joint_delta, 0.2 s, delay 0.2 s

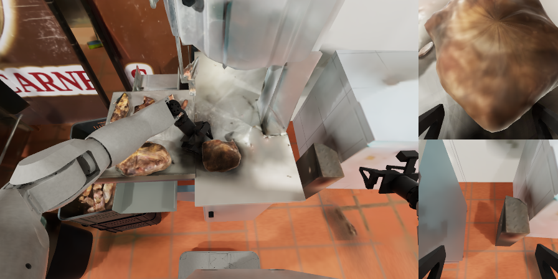R joints 31 -22 -27 112 -18 -39 22, 413 -500 233, 76 3 -65, 4 -100 0, 89. L joints 50 31 -78 -58 16 -20 72, 560 76 129, -37 -61 -70, -85 52 -1, 88. Torso joints -37. Base. Head 0 61. Camera 160 59 890, 49 0 -87, 0 -100 0

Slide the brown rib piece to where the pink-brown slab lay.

R500500500500500500500499 L489515501455490554465501
